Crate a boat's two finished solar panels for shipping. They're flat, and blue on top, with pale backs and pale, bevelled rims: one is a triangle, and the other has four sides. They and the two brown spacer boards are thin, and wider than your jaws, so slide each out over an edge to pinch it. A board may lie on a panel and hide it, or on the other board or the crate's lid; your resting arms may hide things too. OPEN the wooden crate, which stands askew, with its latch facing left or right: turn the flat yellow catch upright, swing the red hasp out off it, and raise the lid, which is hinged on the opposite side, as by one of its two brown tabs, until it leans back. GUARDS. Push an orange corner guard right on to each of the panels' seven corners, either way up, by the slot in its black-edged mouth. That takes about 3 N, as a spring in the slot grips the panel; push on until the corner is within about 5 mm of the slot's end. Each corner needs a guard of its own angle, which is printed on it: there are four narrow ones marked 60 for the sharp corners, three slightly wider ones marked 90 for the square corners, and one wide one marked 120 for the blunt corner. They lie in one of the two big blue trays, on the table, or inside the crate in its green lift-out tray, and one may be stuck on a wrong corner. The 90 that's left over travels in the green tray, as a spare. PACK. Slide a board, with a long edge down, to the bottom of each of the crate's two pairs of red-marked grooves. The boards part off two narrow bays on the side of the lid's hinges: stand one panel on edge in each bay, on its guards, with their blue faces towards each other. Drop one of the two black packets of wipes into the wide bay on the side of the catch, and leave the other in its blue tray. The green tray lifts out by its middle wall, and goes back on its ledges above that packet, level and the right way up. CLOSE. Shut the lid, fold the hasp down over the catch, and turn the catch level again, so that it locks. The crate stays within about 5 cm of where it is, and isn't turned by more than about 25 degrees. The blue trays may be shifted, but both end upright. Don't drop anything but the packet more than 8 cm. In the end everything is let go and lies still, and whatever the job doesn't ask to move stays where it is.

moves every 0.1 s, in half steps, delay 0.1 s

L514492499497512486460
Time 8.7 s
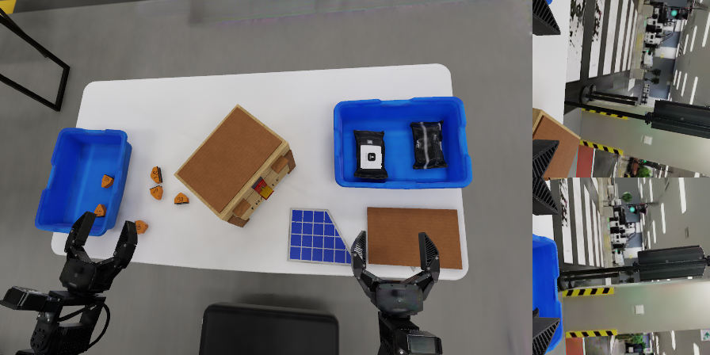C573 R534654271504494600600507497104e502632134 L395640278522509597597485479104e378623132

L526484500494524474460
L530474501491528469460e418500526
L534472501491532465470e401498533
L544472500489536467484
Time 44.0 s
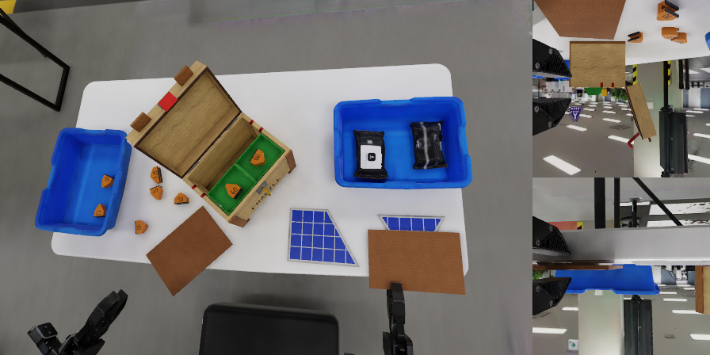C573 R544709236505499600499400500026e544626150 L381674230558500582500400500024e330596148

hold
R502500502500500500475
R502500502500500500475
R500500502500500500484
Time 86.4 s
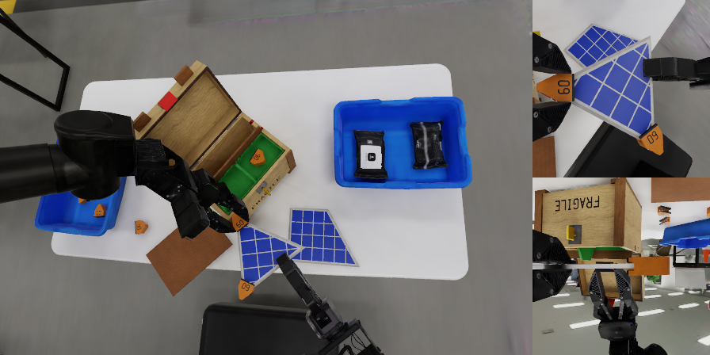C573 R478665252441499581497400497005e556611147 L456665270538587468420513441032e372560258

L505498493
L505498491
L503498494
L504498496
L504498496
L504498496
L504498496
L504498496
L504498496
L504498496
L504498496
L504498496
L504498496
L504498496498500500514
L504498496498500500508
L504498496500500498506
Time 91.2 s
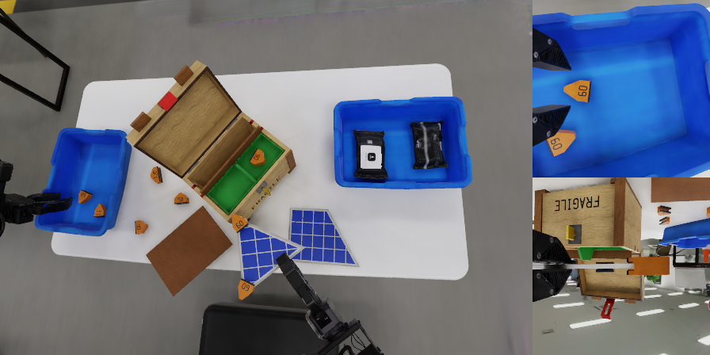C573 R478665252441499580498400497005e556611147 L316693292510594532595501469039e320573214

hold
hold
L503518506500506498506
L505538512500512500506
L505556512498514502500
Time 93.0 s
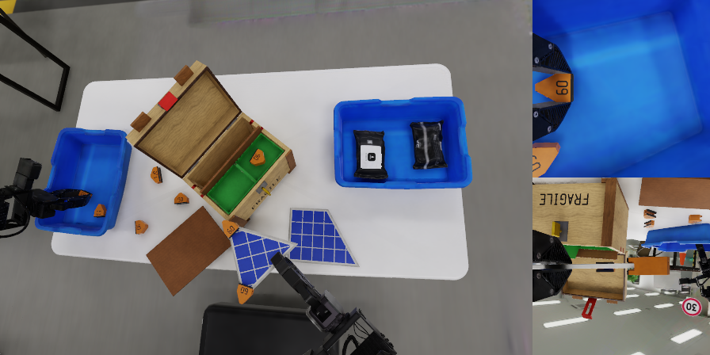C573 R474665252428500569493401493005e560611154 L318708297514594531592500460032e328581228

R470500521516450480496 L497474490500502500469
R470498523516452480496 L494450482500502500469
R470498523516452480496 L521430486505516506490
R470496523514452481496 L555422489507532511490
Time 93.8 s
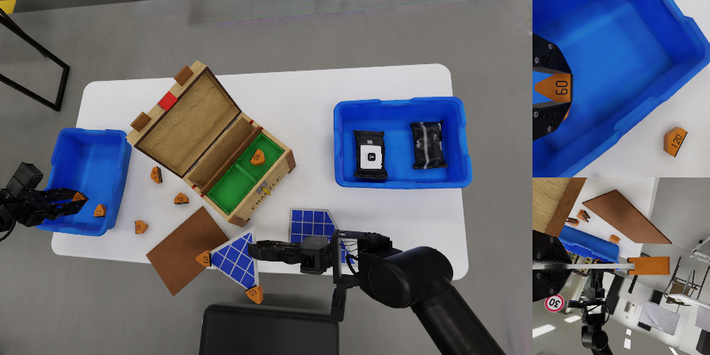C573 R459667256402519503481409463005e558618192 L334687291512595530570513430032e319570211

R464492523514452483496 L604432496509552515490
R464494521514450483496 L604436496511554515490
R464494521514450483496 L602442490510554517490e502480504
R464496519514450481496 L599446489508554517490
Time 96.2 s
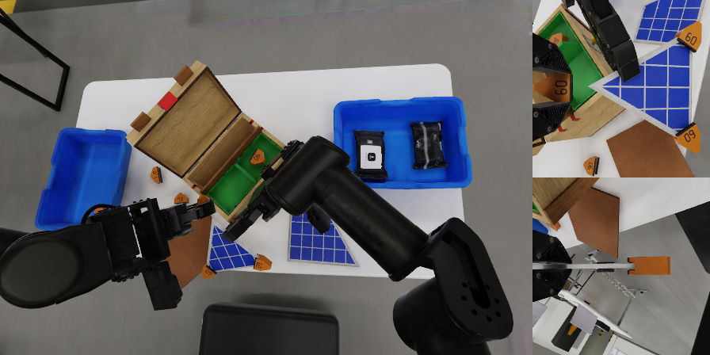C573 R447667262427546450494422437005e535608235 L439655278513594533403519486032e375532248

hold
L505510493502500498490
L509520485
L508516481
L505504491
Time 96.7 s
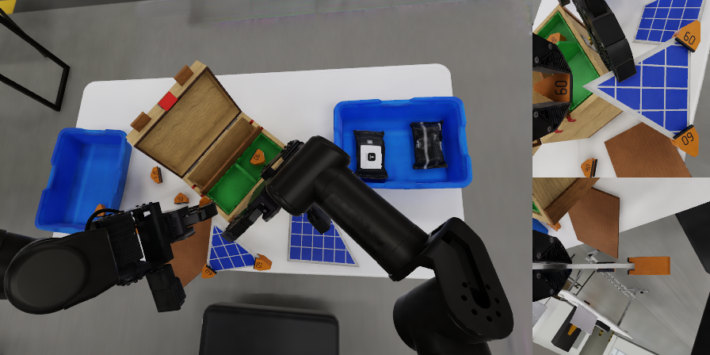C573 R447667262427546450494422437005e535608235 L440657277513593534403519485032e376534249

L503504492
L505510486
L506512481e495522513
L504510482e491524511
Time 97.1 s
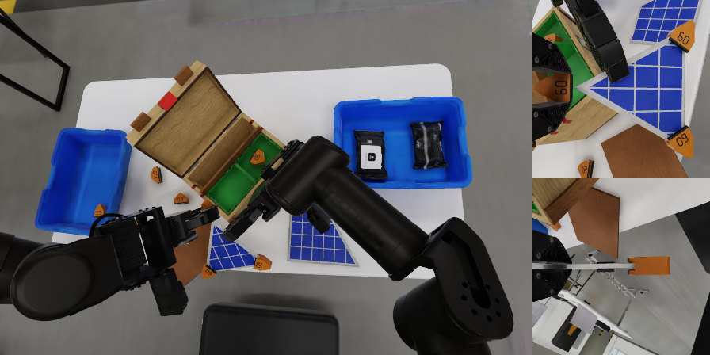C573 R447667262427546450494422437005e535608235 L440658275513593534403519486032e377535250

L506508483
L506508483
L503506490
L501504494
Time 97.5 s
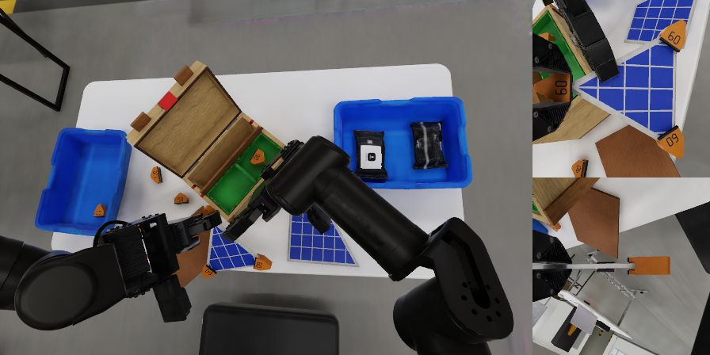C573 R447667262427546450494422437005e535608235 L441660273513593534403519485032e376538251

hold
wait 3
L505506491502502500490
L509512485
L508516477
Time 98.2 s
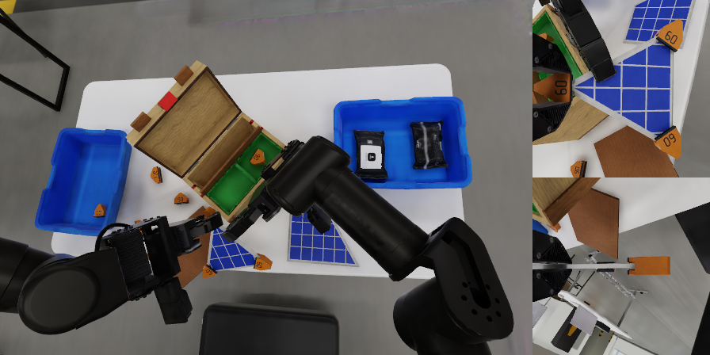C573 R447667262427546450494422437005e535608235 L441661272514593535403520486032e377539252

L508516479
L504514482e497530512
L503510486e491528511
L501504492
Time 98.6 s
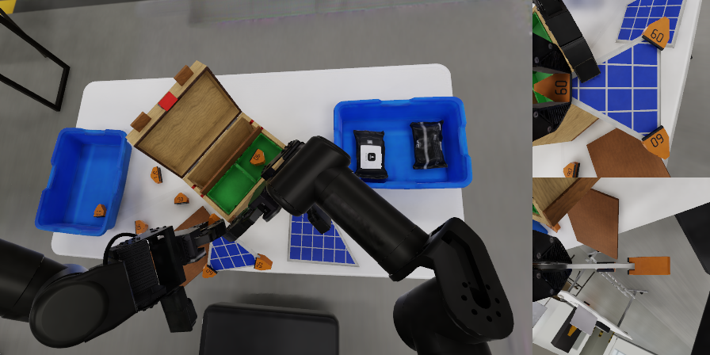C573 R447667262427547450493422437005e535608235 L443663269514593535403519487032e379542254

L501502494
L501502494
L501502494
L501502494
L499502494
L499502494
L501502494
L502502496
L500502496
L500502496
L500502496
L502502496
L502502496500500500514
L500502496500500500508
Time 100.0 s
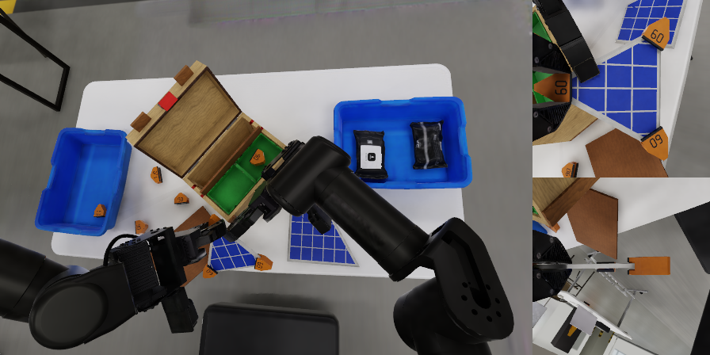C573 R447667262427547450493422438005e535608235 L443663268514593535403520486032e378544254

L500502496500500500506
L506500495
L506500495
L506500495
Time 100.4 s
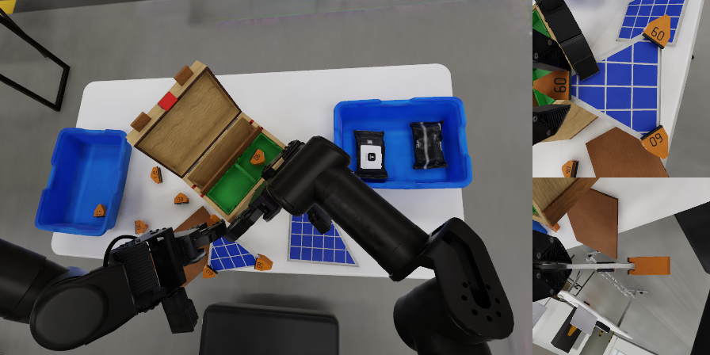C573 R447667262427546450493422438005e535608235 L442664268513593536403519485038e378544254

L500476500
L494452503
R500506502 L484428520498492496500
R504510500 L472416541495480494500
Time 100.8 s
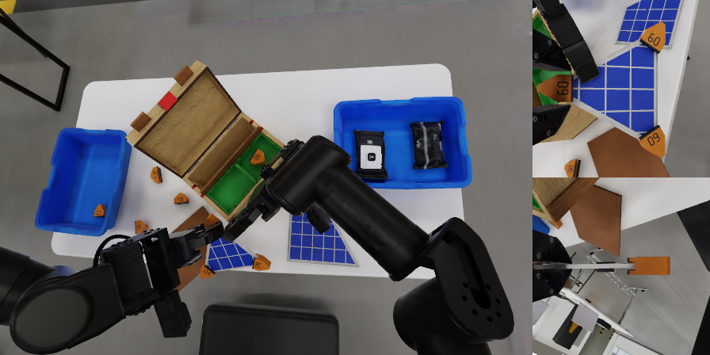C573 R446666262426545450495422437005e535608235 L441658267514593533403519486038e374540252

R486512505512500497496 L456432568491464489500
R465512509522502500496 L444452584487452487500
R439506512533502505496 L422474572481448490500
R427508515541502504496 L415484554479448490500
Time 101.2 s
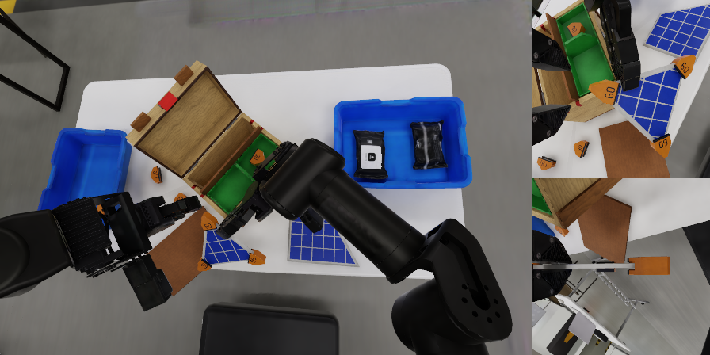C573 R441668265426552457493431428005e534610234 L432647278512596527411523460038e357538244

R417506516547502506496 L403496535477448492500
R413506516549502507496 L400504521477450494500
R411508514549502505496 L398514508475450494500
R411510514549502505496 L398520500475450492500e436542458
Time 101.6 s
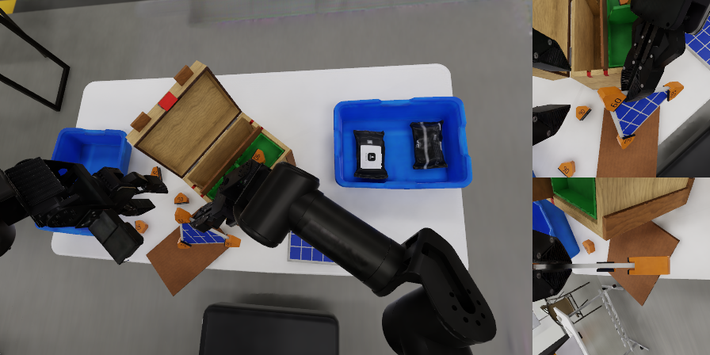C573 R425670270424561480493460408005e532616231 L412648283510599513432517429038e343543237

R415508512545502506496 L405528491477448492500e440546457
R422512507541502504496 L412538484477448490500
R438510504532500503496 L436546478479450488500
R452510499524500504496 L452550476483448488500
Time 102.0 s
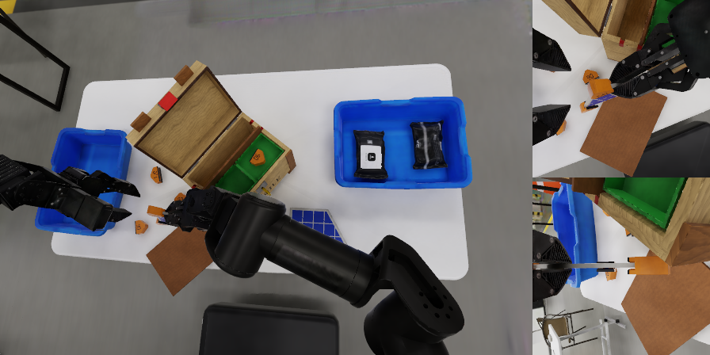C573 R408670275421561502491493401005e526621229 L395654280514599501462506408038e332552229

R476510498512500501496 L480544480489458487500
R493508491e500496504 L499538486493466489500
R502506496 L501520494497482494500
R504506504 L498506498498494498500
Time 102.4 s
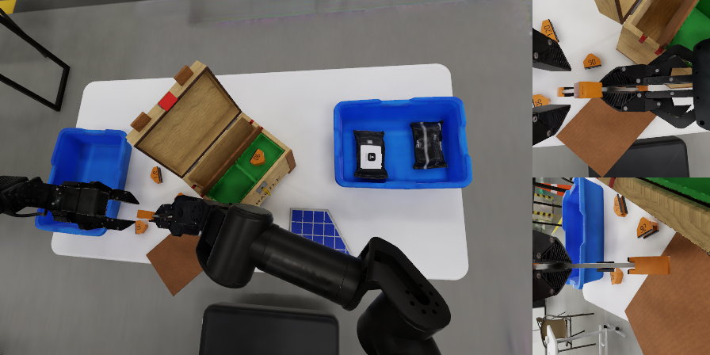C573 R403671275420560507492500400005e524622229 L392663276523597499488502401038e327558225

R504506504
R504504504 L496498502
R502504500 L496498502
L496498502
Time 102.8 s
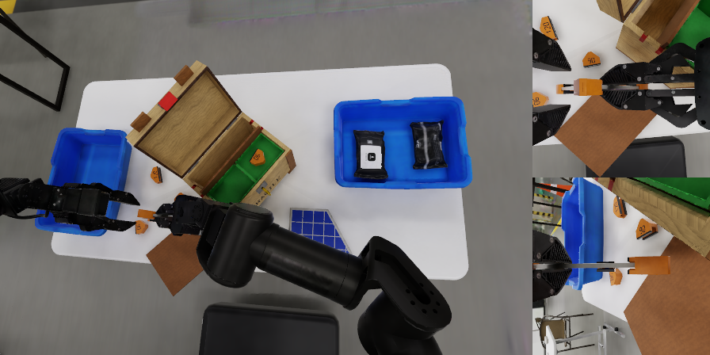C573 R403671275420560507492500400005e524622229 L392663276523597499489501401038e327559225

L496498502
L498498502
hold
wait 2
L504522500500498500489
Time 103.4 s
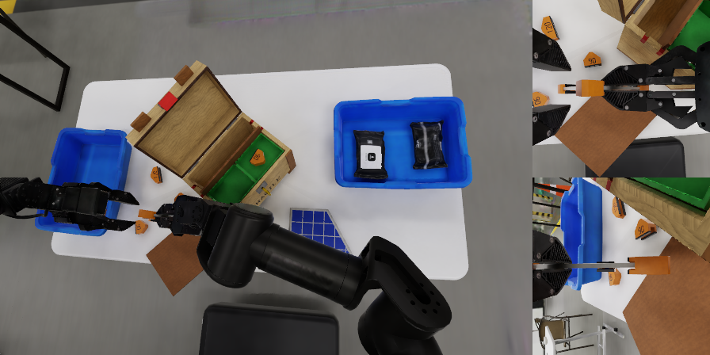C573 R403672275421560507491500400005e524622229 L391663276523597499490501401038e327559225

L510546499500498500489
L511560493498500500492
L511558493
L507534493
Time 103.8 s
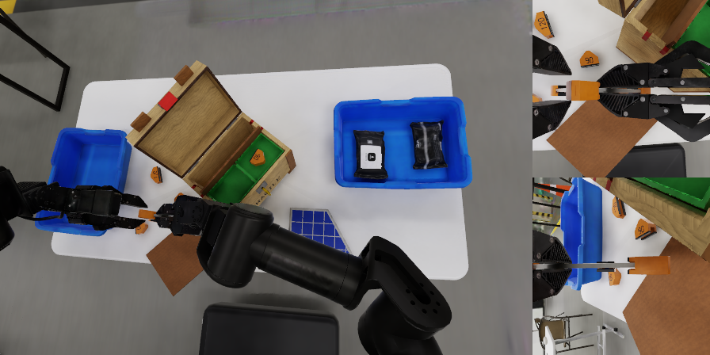C573 R403672275421560507491500400005e524622229 L393672277523597500491502400029e329561229

L504512496
hold
hold
hold
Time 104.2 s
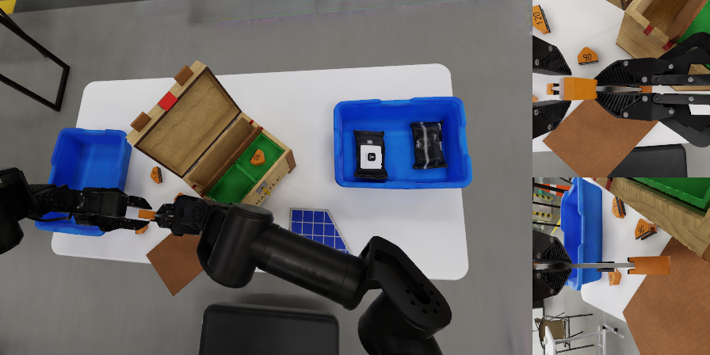C573 R403672275421560507491500400005e524622229 L394674276523597499491501400028e330562231

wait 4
L500500500500500498472
L500500500500500498472
L498502498500498500482
hold
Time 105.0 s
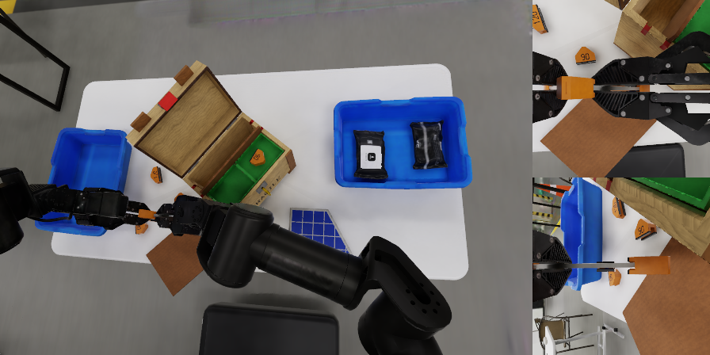C573 R403672275421560507491500400005e524622229 L394674276524597499491501400005e330562231

hold
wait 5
R500500500500500500518
R500500500500500500518
R500500500500500500515
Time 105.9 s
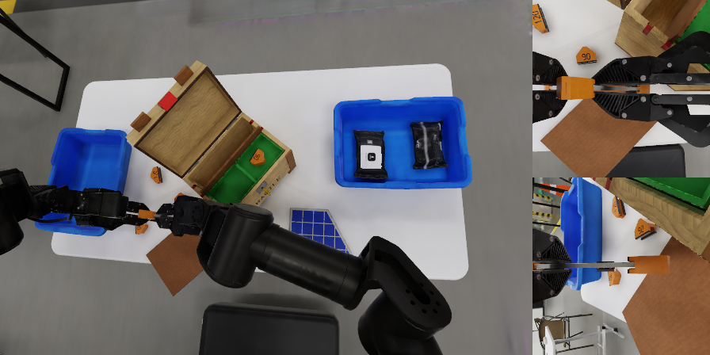C573 R403672275421560507491500400012e524622229 L394675276524597499491501400005e330562230

R500500500500500500506 L502498502
hold
hold
hold
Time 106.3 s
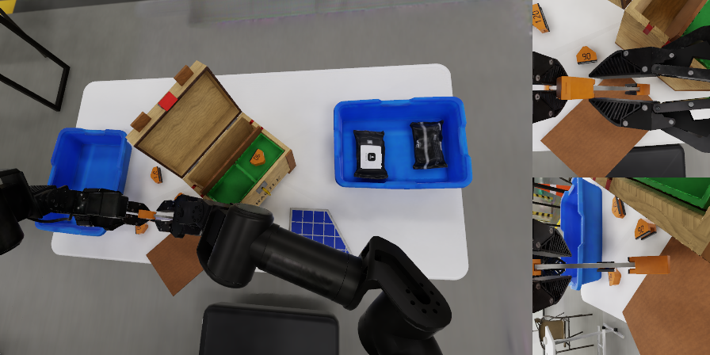C573 R403672275421560507491500400022e525622229 L394675276524597499491501400005e330562230

hold
R522484498
R544466496
R566472480498514498500
R578484458495526494500
R577510439489532493500 L500480498496498504496
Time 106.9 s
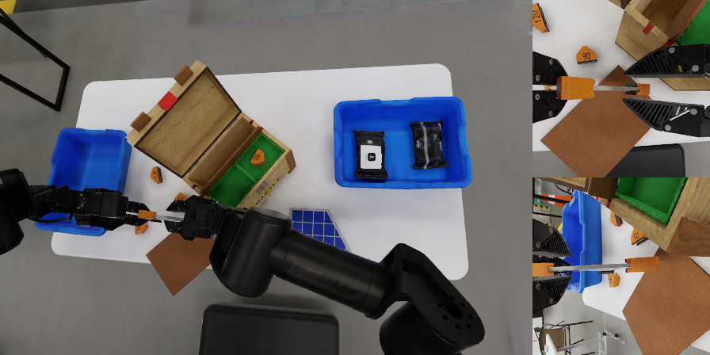C573 R414667273422562512484499401022e533621225 L394675276524597499491501400005e330562230

R569518441489536493500 L500460496495494507496
R569526447487538491500 L510438495493490509496
R570524455487538491500 L509430493491486511496
R571524467489540493500 L518418498493486511496
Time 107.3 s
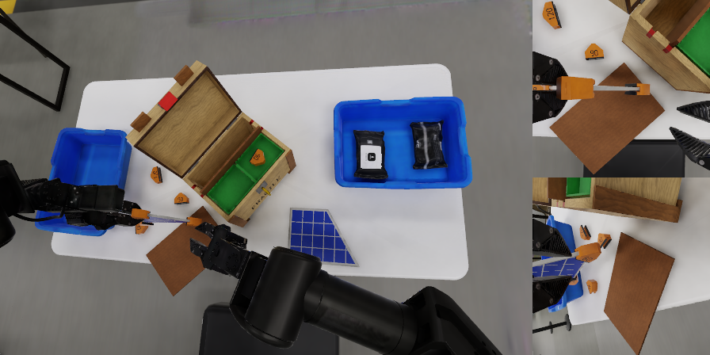C573 R430671263432568527457494410022e541627210 L393666275518598495498495400005e332557231

R572526471489540493500 L520414498493484511496
R572530479487540491500e510516435 L530408501495484509496
R573528487487540491500e509510445 L537408505497482508496
R572528499489538491500 L550422519503482506496
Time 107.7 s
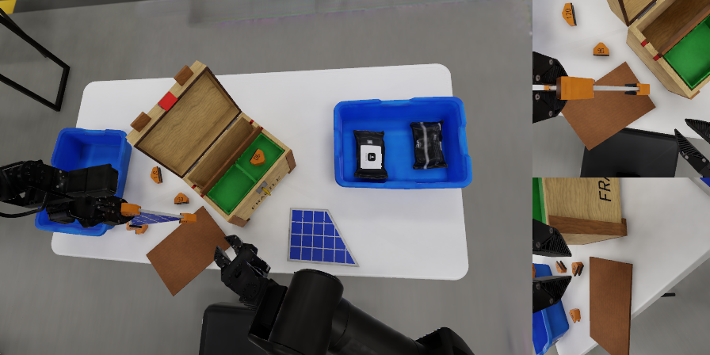C573 R445677258447575540432491427022e543631195 L397649273512599491512489401005e338548235

R569526506489536493500 L563436526506482503496
R566526516487536493500 L567452530506480503496
R566526522487536491500 L569464532508480501496
R569526528489536491500 L570478538510478501496
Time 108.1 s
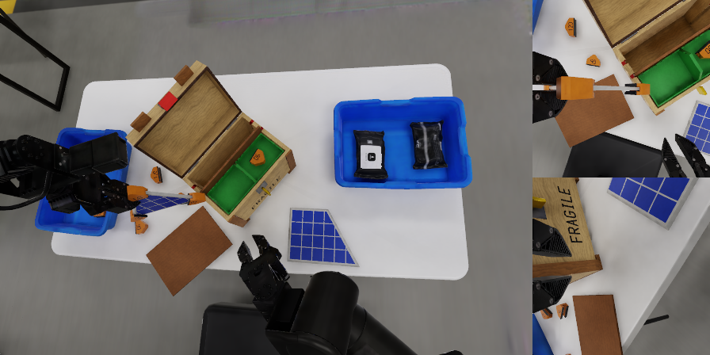C573 R460681261463581545415490448022e543633188 L410637279510599497527495404005e350541241

R569528530489536493500e495504490 L570486544510476501496
R568528538489536493500 L569502548508472501496e581476529
R569526546489534491500 L563514554508470501496e585482526
R563522552491534493500 L548522558509468505496
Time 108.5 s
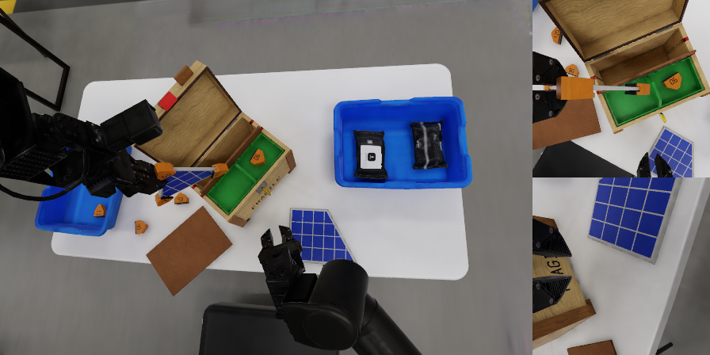C573 R474687267480587546404493472022e540635187 L425635289509599507545502411005e365538248

R562520557491534493500 L546526558509466505496
R557520553491530493500 L541532552507466505496
R556518557493528493500 L535534553505466506496
R545516548493524495500 L526532546503472506496
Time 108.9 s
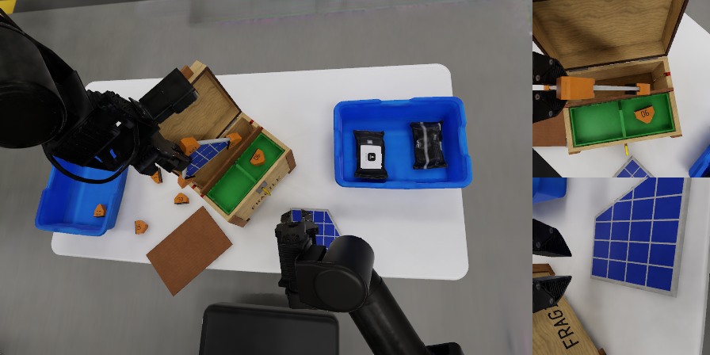C573 R487691278496590543400498495022e536636193 L434640301503599515565509425005e381538252

R536512541494520497500 L520528538500476504496
R518506522498510498500 L510516519500486502496e521530514
R505500510 L501508506e499520508
L503504494
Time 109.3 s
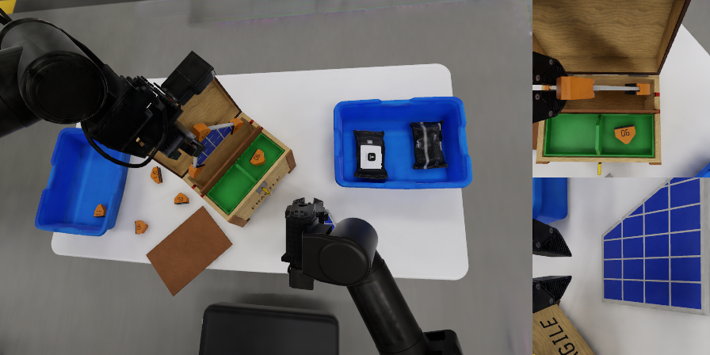C573 R493693285503591541400500506022e534636197 L437644308498599516574513434005e390543255

L502500496
hold
L502502496
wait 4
L500522504
L499546506
L495566509
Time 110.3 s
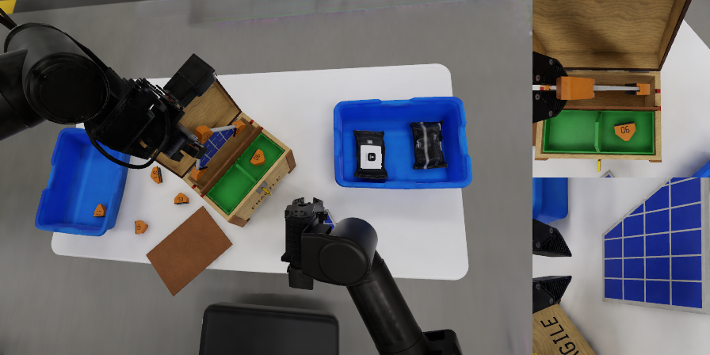C573 R493693285503591541400500506022e534636197 L438647308499599515575511434005e389546256

L493574509e492560519
L491580509e490568519
L493582507
L493582507
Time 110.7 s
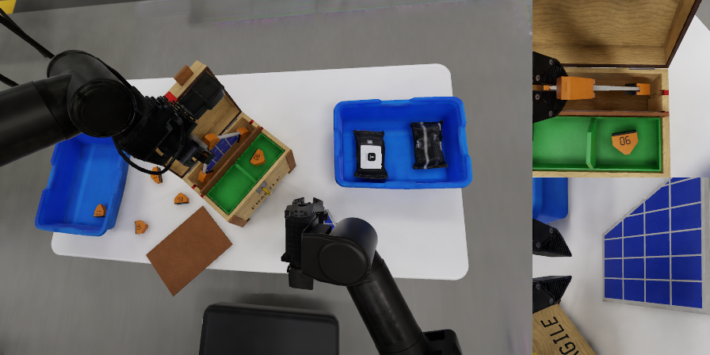C573 R493693285503591541400500506022e534636197 L437662309499599515575511434005e388556259

L491580507
L490566505
L492552505e500548504
L495540509e498544502
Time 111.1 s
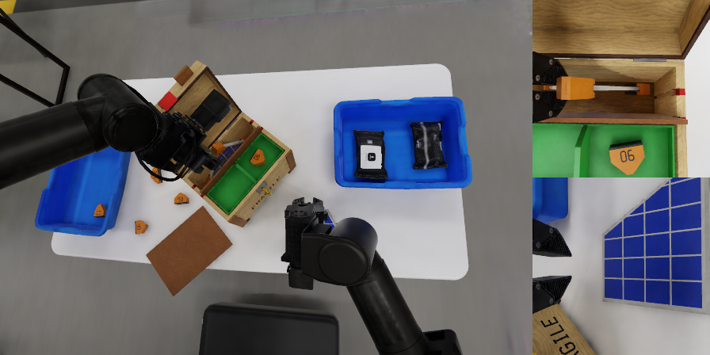C573 R493693285503591541400500506022e534636197 L436676310499599515575511434005e389565261

L496536504
L498518504
L498506504
L499500506
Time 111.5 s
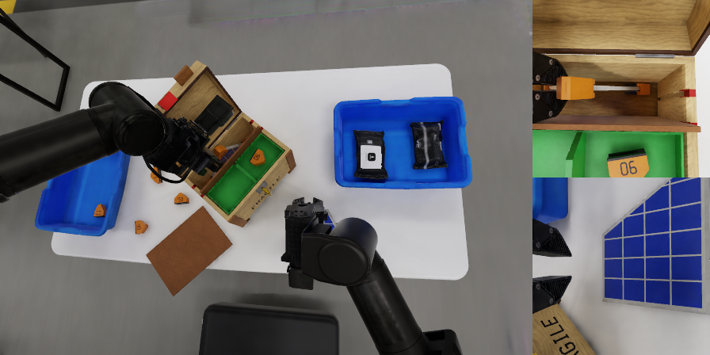C573 R493693285503591541400500506022e534636197 L435682310499599515575511435005e389571261

L499500506
L498500504
L498500504
hold
hold
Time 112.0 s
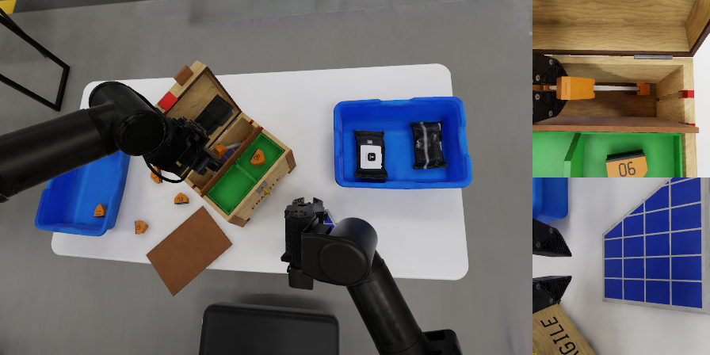C573 R493693285503591541400500506022e534636197 L435682311499599515575511434005e389571261

hold
hold
L500500502500500500514
L500500500500500498507
hold
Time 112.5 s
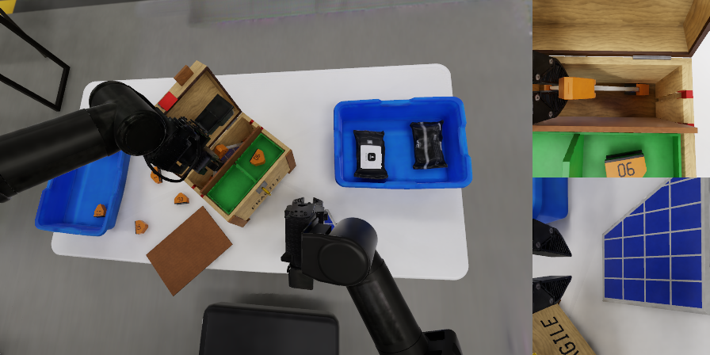C573 R493693285503591541400500506022e534636197 L435682311499599516575511434009e389571261

hold
hold
hold
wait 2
L496490502496500496500
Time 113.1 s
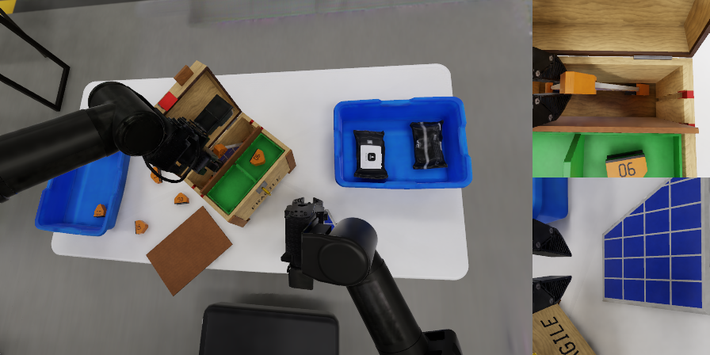C573 R493693285503591541400500506022e534636197 L435682311499599515575511434012e388571261

L492478505491500493500
L487470513493500493500
L487472513495500492500
L489458507495498492500e478488498
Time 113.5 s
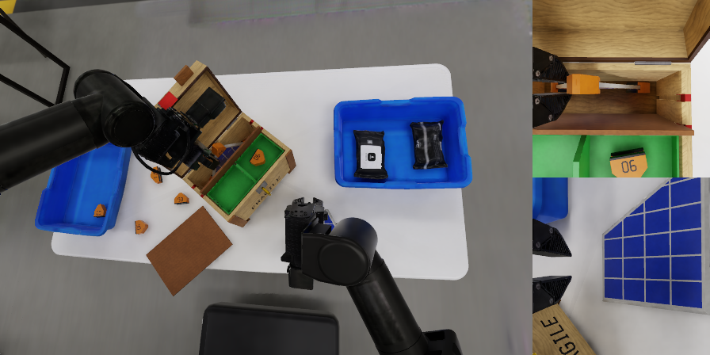C573 R493693285503591541400500506022e534636197 L434678311504599510574503433012e387569261

L488444505495498494500e476480496
L485428485496496496500
L475418464492496499500
L459434426482492496500
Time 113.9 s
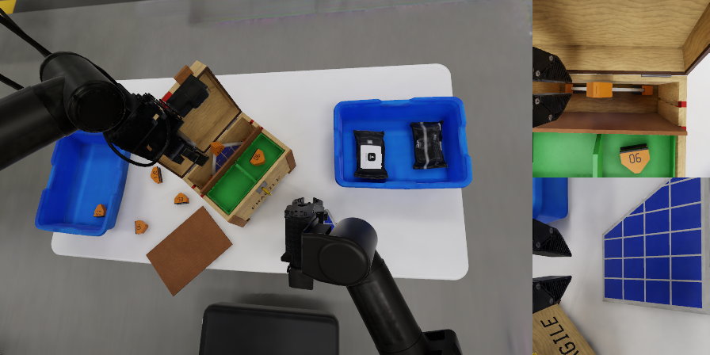C573 R493693285503591541400500506022e534636197 L430666309507600505576499435012e380564260

L448454400477486494500
L441476385475482492500
L445484383477482490500
L450496376479478486500
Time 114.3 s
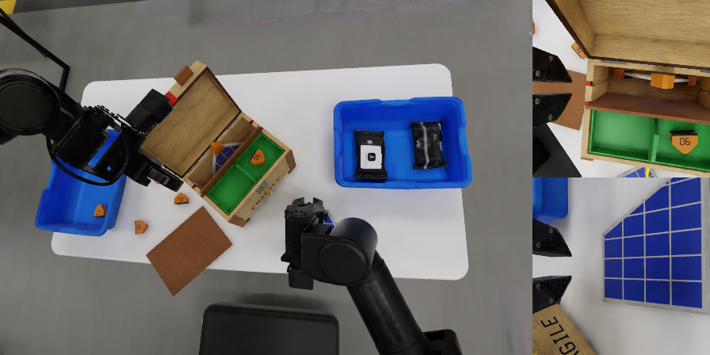C573 R493693285503591541400500506022e534636197 L419658289512599491582485444012e362558254

L454504376480474482500
L460516373482472478500
L466526373484468475500e382536395
L474536378487466473500e392550380
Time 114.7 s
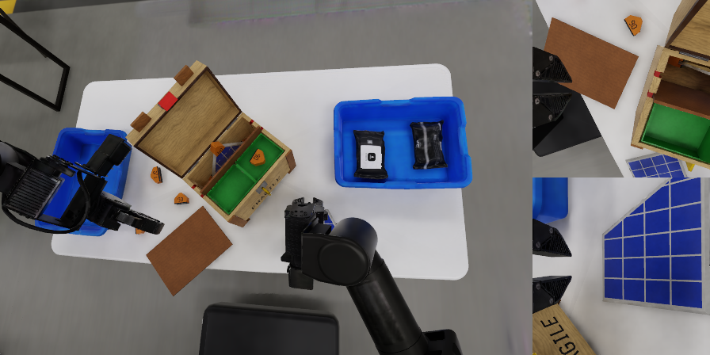C573 R493693285503591541400500506022e534636197 L410660264528594483587468463012e337562237

L480542389491468473500
L486548397493466471500
L489554401495462470500
L491558406497462470500
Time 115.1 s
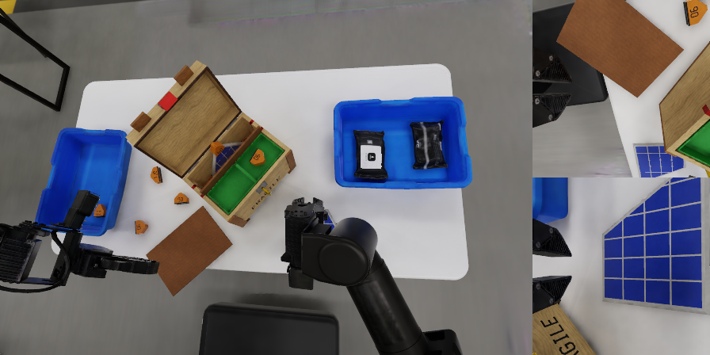C573 R493693285503591541400500506022e534636197 L406668243551586489585448487012e319574209

L496560412499462470500
L497560422502462474500
L499556428502464476500
L502552440502466476500
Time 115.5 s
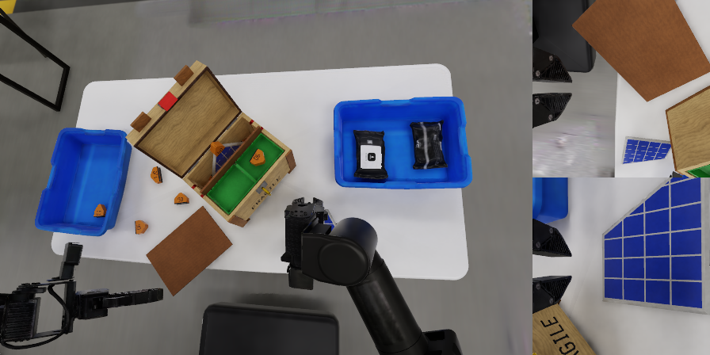C573 R493693285503591541400500506022e534636197 L405680228568573508573432507012e316583177

L501550446502468478500
L498552452504470482500
L500550458506470481500
L503548466506468481500
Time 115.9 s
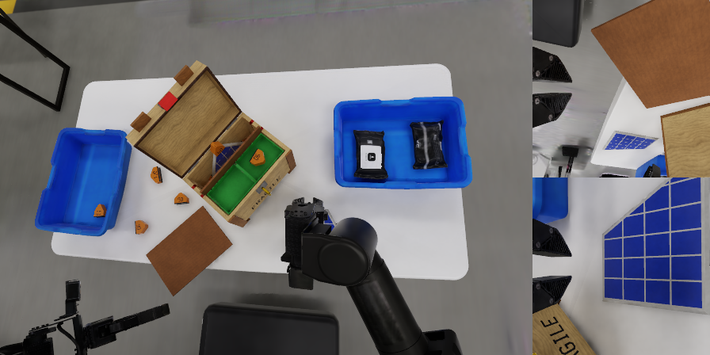C573 R493693285503591541400500506022e534636197 L405690219575560528557420517012e321588160

L501548468506468481500e553548423
L502546474508468481500e561552424
L500546478510466483500
L500548482514460481500
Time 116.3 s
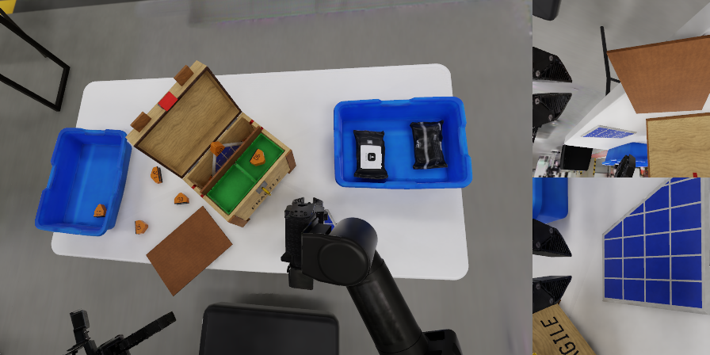C573 R493693285503591541400500506022e534636197 L405698214574546549541411523012e332597145

L500554484516454478500
L501552492516452480500
L500546500518452482500
L497534512519452484500
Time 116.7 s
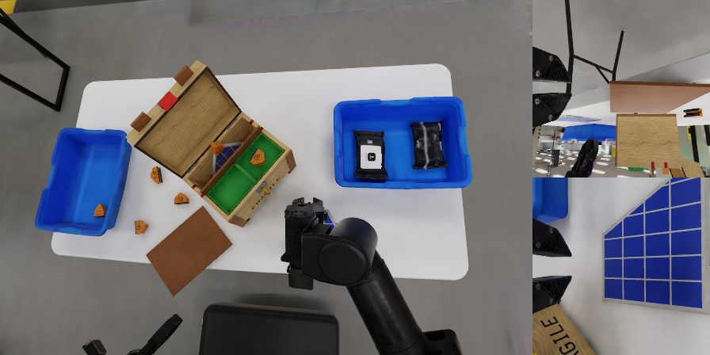C573 R493693285503591541400500506022e534636197 L404707212558527576519404520012e352611134

L494528521519452486500
L487516533521448488500
L486508540521448488500
L486500540517456492500
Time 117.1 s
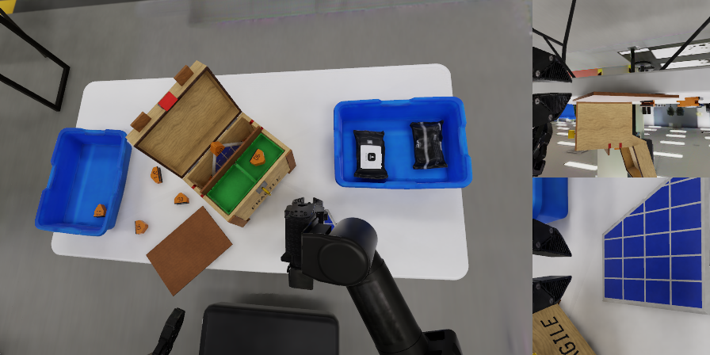C573 R493693285503591541400500506022e534636197 L403711216529509595504400508012e373624134

L481496538514464497500e541534528
L486496521508480497500e510520521
L505502506
L498504498
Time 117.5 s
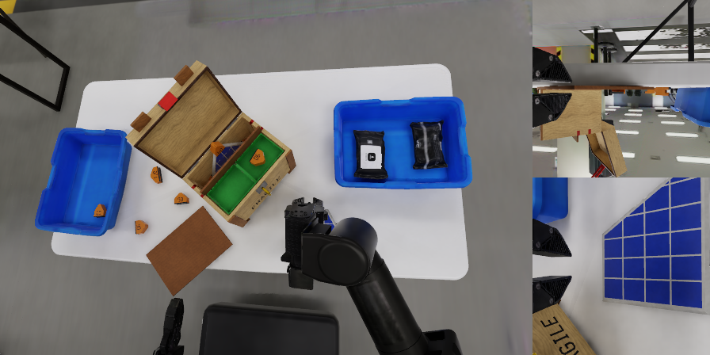C573 R493693285503591541400500506022e534636197 L401710222510500600500400499012e382629138

L496504498
L496502498
L496502498
hold
